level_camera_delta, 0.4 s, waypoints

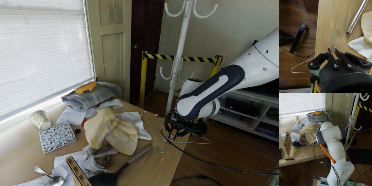R 210 587 511, -14 99 -8, -90 -10 42, 25. Camera 642, 3 52 85, 100 -5 0

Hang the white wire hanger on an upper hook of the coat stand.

R469511497507501493500
